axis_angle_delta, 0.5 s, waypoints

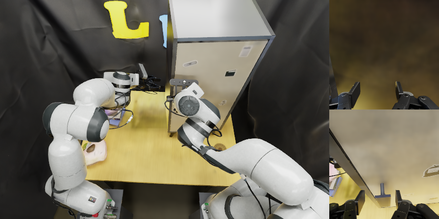R 452 -93 585, 65 2 -76, 0 -100 -2, 56. L 661 12 450, 28 -88 -38, -93 -35 13, 64. Camera -132 -26 1382, 54 1 -84, 3 -100 1

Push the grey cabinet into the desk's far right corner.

right position: 1.2 -0.6 -3.6; rotation: -0.79 0.51 -0.33 1.6; gripper: 1.3
left position: 1.9 -1.8 0.1; rotation: -0.94 -0.34 0.06 2.1; gripper: 6.3
